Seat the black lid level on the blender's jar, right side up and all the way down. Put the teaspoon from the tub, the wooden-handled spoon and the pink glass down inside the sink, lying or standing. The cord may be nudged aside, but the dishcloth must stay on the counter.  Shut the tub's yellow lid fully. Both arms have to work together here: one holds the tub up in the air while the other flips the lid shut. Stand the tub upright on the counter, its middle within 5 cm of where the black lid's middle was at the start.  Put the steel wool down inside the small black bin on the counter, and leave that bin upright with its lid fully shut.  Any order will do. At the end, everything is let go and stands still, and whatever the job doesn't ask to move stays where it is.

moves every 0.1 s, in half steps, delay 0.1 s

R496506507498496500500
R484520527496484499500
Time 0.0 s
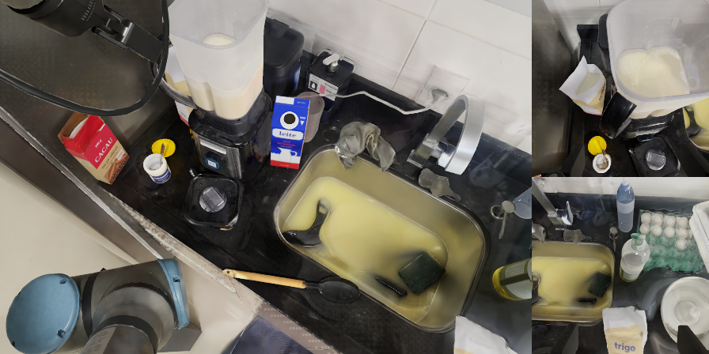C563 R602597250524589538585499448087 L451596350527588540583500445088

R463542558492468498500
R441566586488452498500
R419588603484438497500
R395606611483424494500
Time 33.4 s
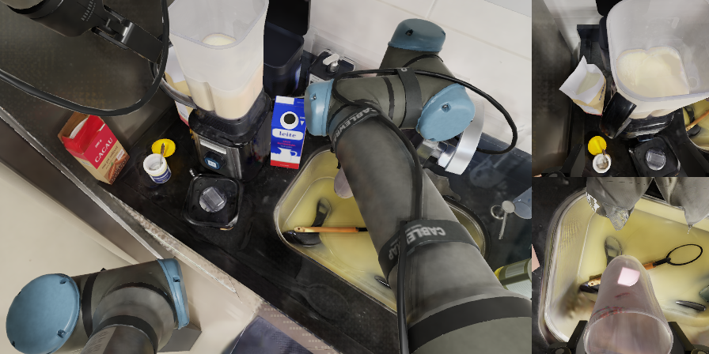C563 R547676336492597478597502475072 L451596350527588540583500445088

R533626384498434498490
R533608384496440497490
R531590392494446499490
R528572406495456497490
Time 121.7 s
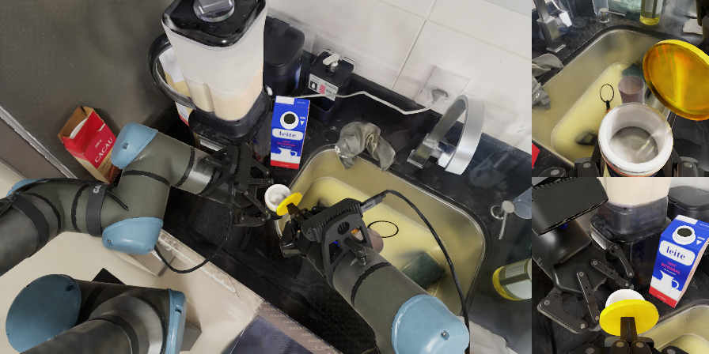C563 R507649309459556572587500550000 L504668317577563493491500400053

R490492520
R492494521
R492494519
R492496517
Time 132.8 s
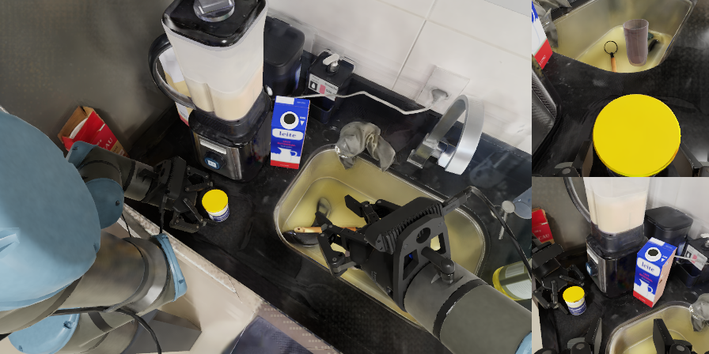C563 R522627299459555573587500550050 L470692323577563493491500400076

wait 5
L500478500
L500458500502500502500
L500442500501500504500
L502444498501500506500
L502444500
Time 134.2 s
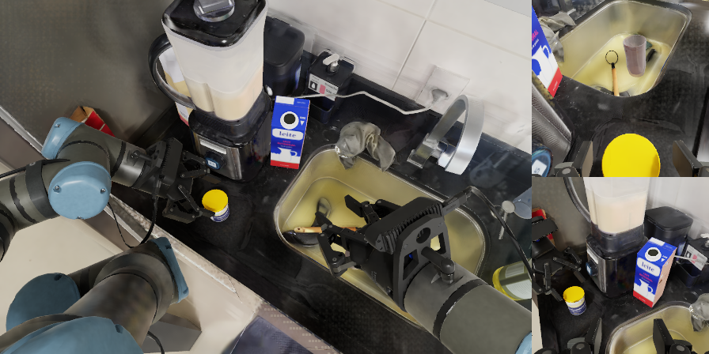C563 R522627299459555573587500550050 L470675323575566494491500400076

L502444500501500506500
L502466500
L500486498
hold
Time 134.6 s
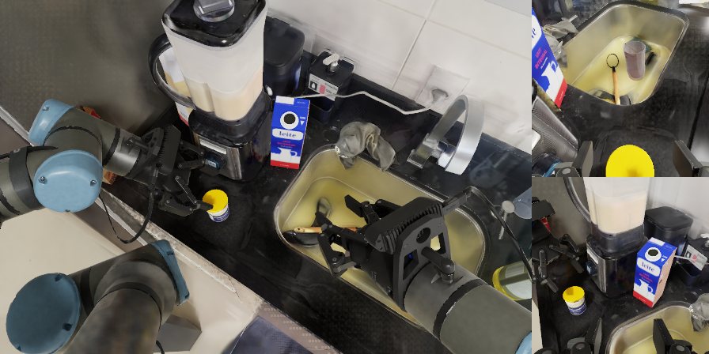C563 R522627299459555573587500550050 L470666323573568494491500400076

hold
hold
hold
hold
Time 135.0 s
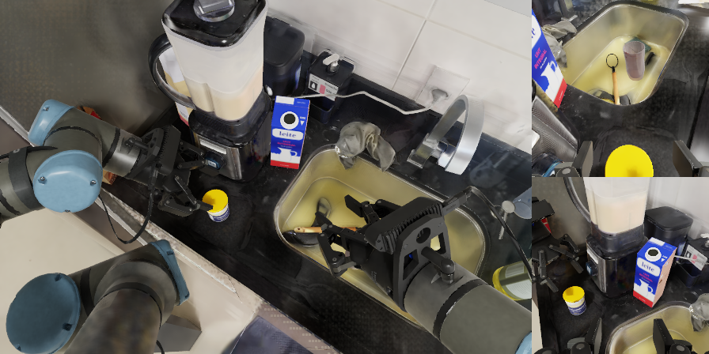C563 R522627299459555573587500550050 L470666323573568494491500400076

hold
hold
hold
hold
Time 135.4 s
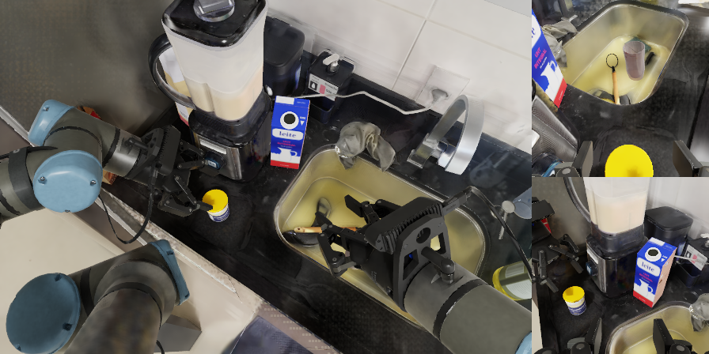C563 R522627299459555573587500550050 L470666323573568494491500400076

hold
hold
hold
hold
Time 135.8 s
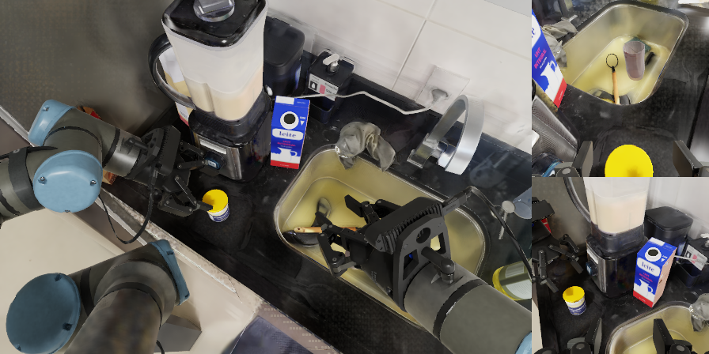C563 R522627299459555573587500550050 L470666323573568494491500400076

hold
hold
hold
hold
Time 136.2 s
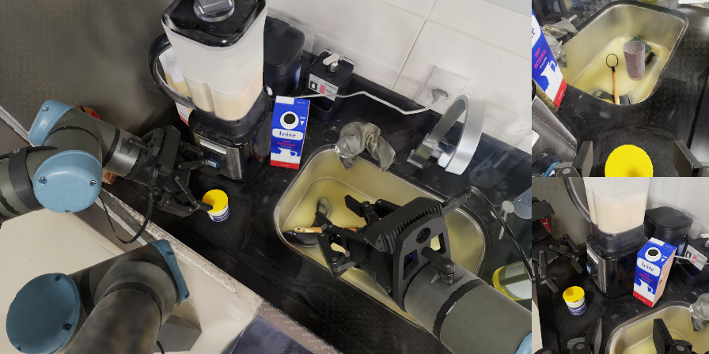C563 R522627299459555573587500550050 L470666323573568494491500400076

done
